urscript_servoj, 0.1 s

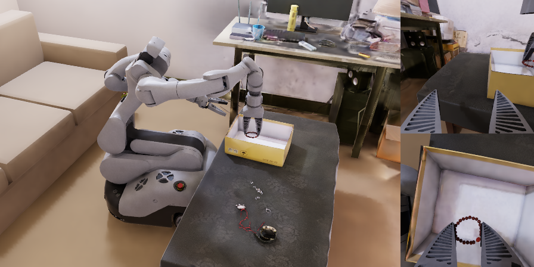R joints 56 -14 -103 -89 53 -72 51, 490 17 112, 2 5 -100, 100 -7 2, 58. L joints 127 -18 -7 -164 5 17 -19, 331 264 100, 93 1 -38, 1 -100 0, 119. Base. Camera 437 -1635 1221, -11 82 -56, 99 13 0
servoj([0.9774, -0.2522, -1.7924, -1.5531, 0.9172, -1.2583, 0.8967]) # right
rq_move(131) # right
servoj([2.2121, -0.3103, -0.1147, -2.8599, 0.0833, 0.3026, -0.3372]) # left
rq_move(2) # left
set_base([0.000, 0.000, 0.0000])

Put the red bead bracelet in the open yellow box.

servoj([0.8843, -0.2490, -1.7911, -1.5525, 0.9172, -1.2582, 0.8135]) # right
rq_move(216) # right
